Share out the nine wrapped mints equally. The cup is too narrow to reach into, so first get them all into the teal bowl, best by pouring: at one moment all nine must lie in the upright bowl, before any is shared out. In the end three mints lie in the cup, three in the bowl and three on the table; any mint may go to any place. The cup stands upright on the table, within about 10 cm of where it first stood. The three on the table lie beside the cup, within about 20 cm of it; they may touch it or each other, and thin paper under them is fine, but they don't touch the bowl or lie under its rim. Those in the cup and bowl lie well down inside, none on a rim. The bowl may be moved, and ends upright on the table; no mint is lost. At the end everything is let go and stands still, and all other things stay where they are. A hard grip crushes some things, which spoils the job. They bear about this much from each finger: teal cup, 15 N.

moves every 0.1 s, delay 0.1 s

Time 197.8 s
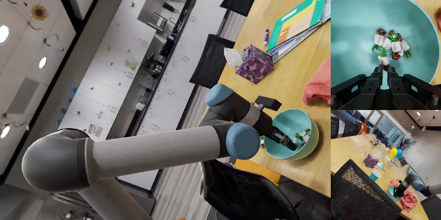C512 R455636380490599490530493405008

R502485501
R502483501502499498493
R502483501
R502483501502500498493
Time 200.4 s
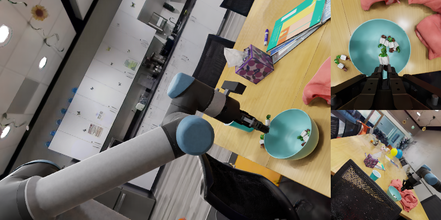C512 R457607380500600499532500405007

R457536569
R433550589
R418557589
R417553574
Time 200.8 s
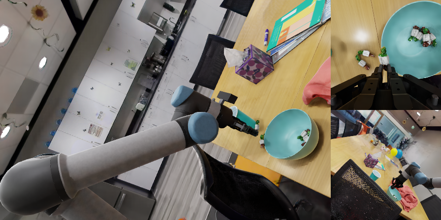C512 R440620404500600500532500405007

R438537547
R469518521
R491505505
hold
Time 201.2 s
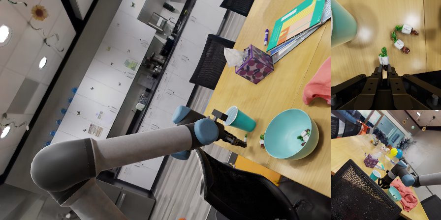C512 R421632419500600499532499405007

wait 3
R499507501
R500512501
R500515500
R499510500
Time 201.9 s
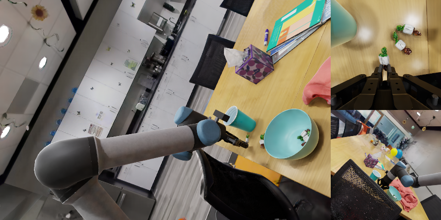C512 R421634420500600500532500405007

R499509499
R499510499
R500510499
R500508499
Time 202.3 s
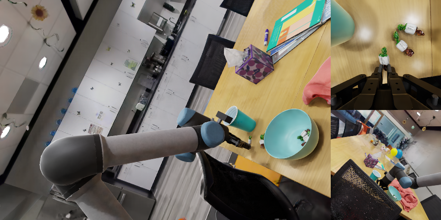C512 R420637420500600500532500405007

R499507499
R499507499
R500505499
R500503499
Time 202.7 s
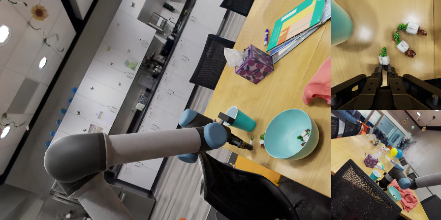C512 R420640420500600500532500405007

R500501499500500500519
R500501499500500500519
R499501499500500500519
R500501499500500500509
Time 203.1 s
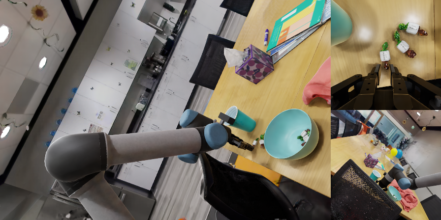C512 R420640420500600500532500405022

hold
hold
hold
hold
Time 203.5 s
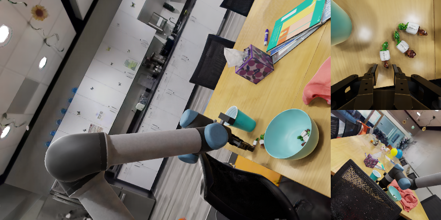C512 R420640419500600500532500405026

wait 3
R500494500
R500488500
R500483500
R500486501
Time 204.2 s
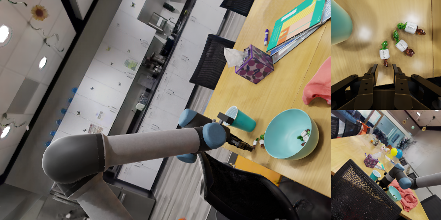C512 R420638419500600499532500405026

R501491502501505500513
R501495502501509500513
R501495502500514500512
R501495501500516499500
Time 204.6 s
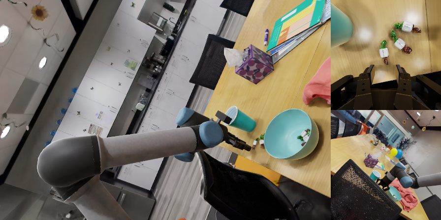C512 R420635419499600500525500403038

R501495501500518499500
R500495501501518499500
R500495501500514500500
R500495501500510500500
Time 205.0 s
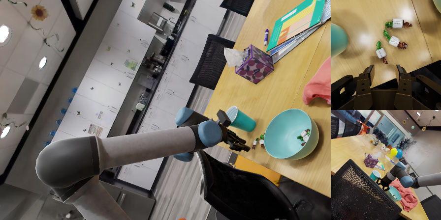C512 R420635419500600500503500400039

R500496502500505500500
R501497502
R501498502
R501498501
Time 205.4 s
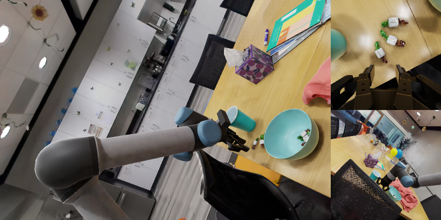C512 R420634419500600500497500400039

R500498501
R500498501
R500498501
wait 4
R510495495500504500500
R536484480500515500500
R567469459500529500500
R587458438500539500500
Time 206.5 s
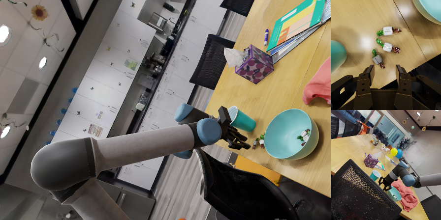C512 R428630415500600500486500401039

R586456427500542500500
R571461429500537500500
R545473448500526500500
R520487475500512500500
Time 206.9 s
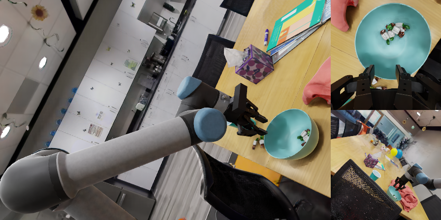C512 R457615392500600500441500419039

R505497493500503500500
hold
hold
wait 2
R500507499500499500477
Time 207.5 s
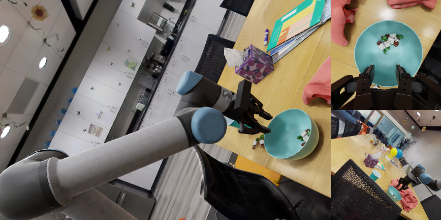C512 R460613388500600500436500423039

R501513499500498500477
R501518499500497500479
R501518499500496500493
R500513499500497500500
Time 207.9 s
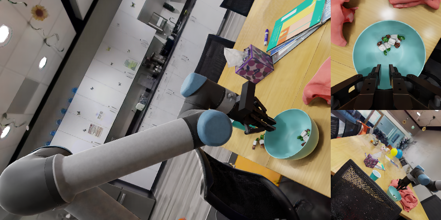C512 R460617388500600500438500421016

R500513499500497500500
R500515499500497501500
R501519499500496501500
R501518499500496501500
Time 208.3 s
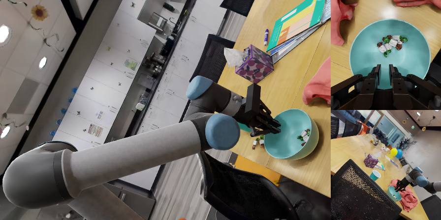C512 R461622388500600500442500419016

R501518499500497500500
R500518499499497500500
R500518499499497500500
R500518499500497500500
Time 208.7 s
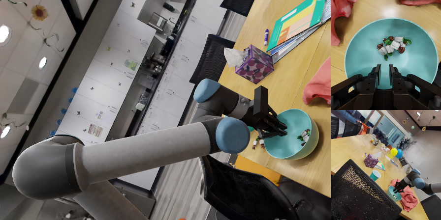C512 R461628388500600500445500416016

R500518499500497500500
R500518499
R499518499500498501500
R499514500
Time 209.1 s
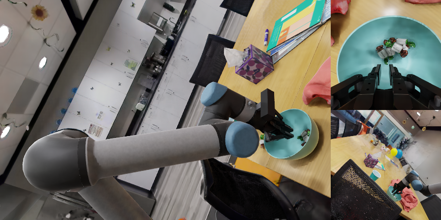C512 R461634388500600500448500415016

R499512500
R499510500
R499511499
R499510499
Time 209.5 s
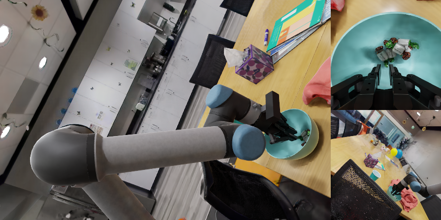C512 R461638388500600500449500414016

R499509500
R499509500
R499506500
R500504500
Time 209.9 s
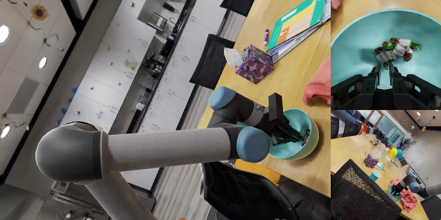C512 R461641388500600500449500414016

hold
hold
R499501500499500500484
R499501500499500500484
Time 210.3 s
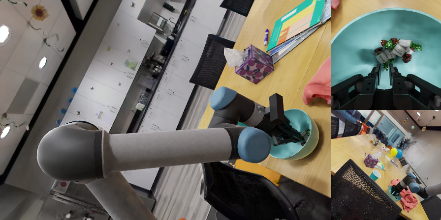C512 R461641388500600500449500414016

R500501500500500500485
R500501500500500500492
R500500500500500500492
R499500499500500500492
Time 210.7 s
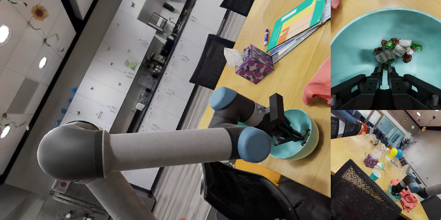C512 R461641388500600500449500414008

hold
hold
hold
hold
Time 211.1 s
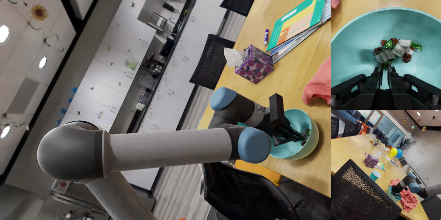C512 R461641388500600500449500414008

R500494500
R500488500
R500483500
R501482500
R501488501
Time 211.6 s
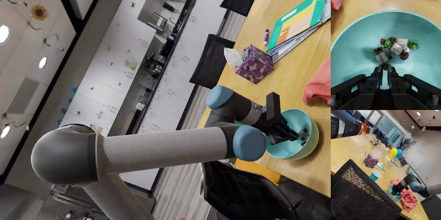C512 R461638387499600500449500414008

R502488501
R502486501
R502481501
R502481501
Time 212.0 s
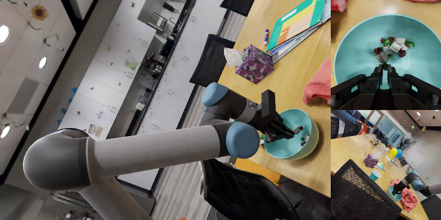C512 R461633387499600500449500414008

R502481501
R502481501
R502487501
R502487501
